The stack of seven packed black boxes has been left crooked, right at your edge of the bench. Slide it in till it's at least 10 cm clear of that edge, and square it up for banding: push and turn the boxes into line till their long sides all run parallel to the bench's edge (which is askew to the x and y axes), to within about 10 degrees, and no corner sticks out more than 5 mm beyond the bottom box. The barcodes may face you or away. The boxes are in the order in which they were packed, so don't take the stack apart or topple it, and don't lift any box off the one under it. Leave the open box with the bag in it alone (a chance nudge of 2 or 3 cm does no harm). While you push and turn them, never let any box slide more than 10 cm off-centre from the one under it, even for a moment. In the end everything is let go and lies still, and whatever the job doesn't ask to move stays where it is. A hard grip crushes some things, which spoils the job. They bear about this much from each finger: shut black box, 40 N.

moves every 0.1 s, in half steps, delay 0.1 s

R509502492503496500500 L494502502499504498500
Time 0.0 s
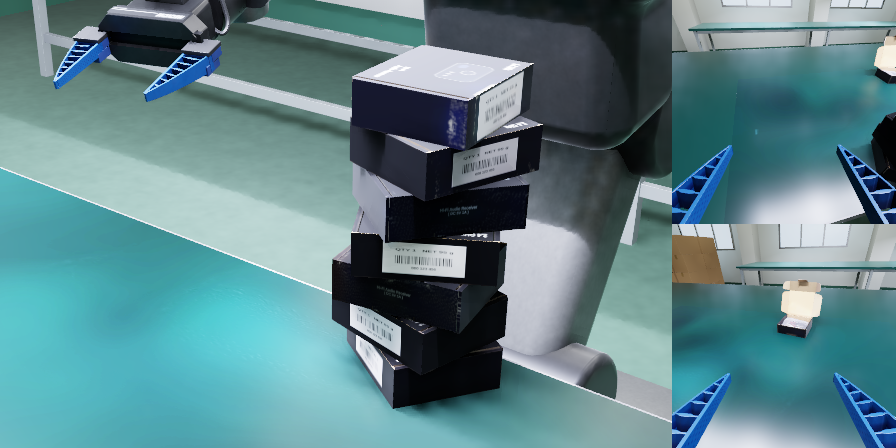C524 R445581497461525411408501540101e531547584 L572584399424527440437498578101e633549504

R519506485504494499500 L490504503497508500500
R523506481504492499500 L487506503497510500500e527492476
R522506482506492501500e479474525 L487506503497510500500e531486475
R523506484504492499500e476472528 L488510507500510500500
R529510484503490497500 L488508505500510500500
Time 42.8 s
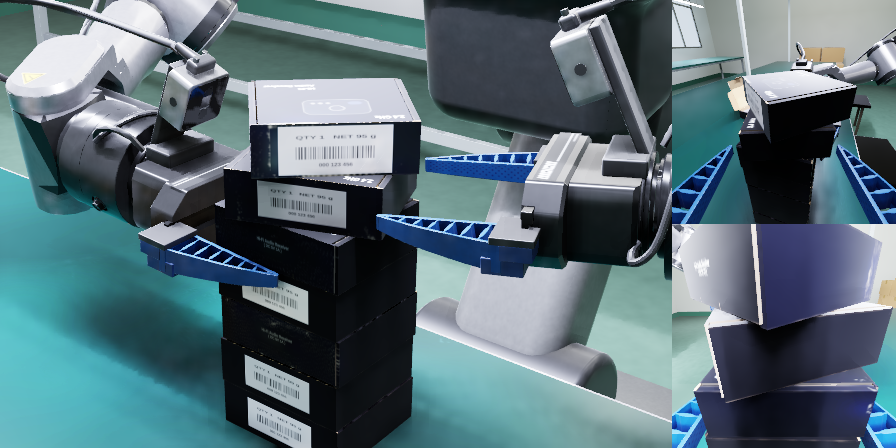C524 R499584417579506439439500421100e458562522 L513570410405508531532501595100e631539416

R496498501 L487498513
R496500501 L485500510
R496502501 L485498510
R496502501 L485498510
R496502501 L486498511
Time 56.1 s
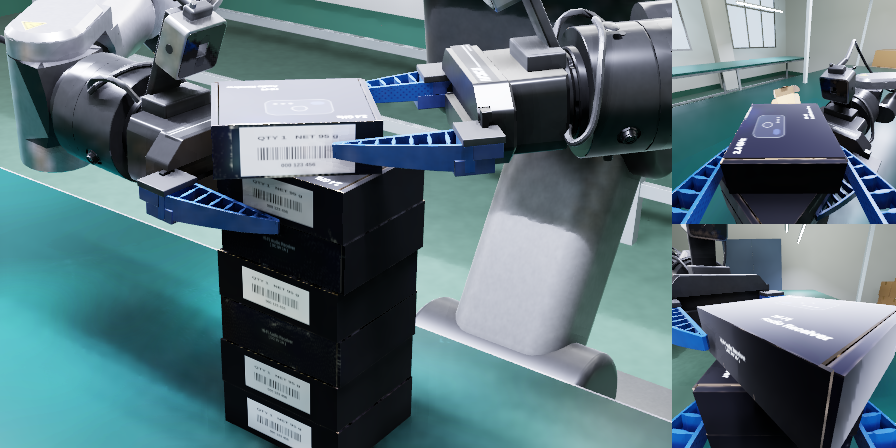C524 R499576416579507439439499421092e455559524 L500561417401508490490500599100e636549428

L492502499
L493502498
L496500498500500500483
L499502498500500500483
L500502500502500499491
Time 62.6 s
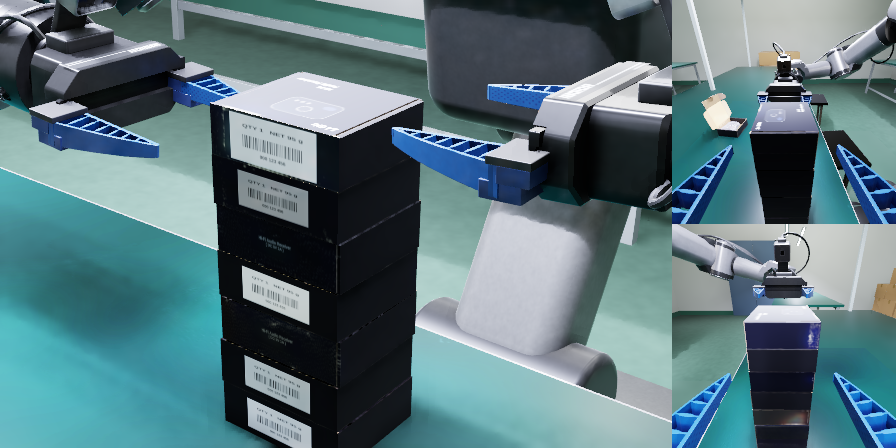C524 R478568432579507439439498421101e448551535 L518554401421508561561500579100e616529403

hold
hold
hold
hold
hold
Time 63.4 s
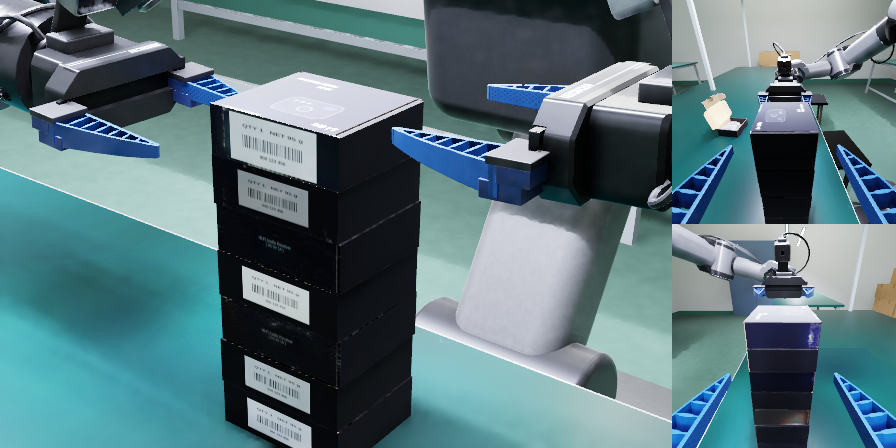C524 R479568432579507439439498421101e448551535 L518554401421508561561500579100e616529403

done
